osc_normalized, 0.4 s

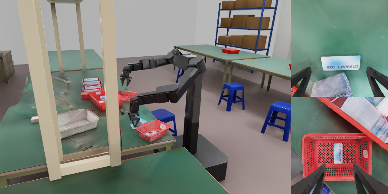R 456 -396 155, 26 27 -93, 74 -67 2, 49. L 554 218 38, 8 0 -100, -6 -100 0, 99. Camera 982 1690 807, -32 -88 -34, -94 34 0

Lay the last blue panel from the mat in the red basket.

[0.000, 0.000, 0.000, 0.000, 0.000, 0.000, 0.00, 0.001, -0.005, -0.049, 0.001, -0.001, 0.025, -1.00]
